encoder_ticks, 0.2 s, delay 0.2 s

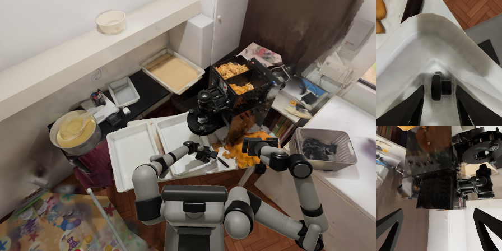R joints 49 77 126 -137 16 -68 -81, 279 -258 561, 77 -3 -63, 2 100 -2, 89. L joints -26 1 -53 -51 -32 2 -58, 412 -80 38, -17 -38 -91, -91 42 0, 40. Camera -146 0 1324, 54 4 -84, 3 -100 -2
2603,2925,3480,492,2227,1274,1129,89,1750,2060,1440,1463,1679,2067,1387,40

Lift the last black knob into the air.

2603,2925,3480,492,2227,1274,1129,89,1760,2037,1462,1506,1651,2042,1394,40
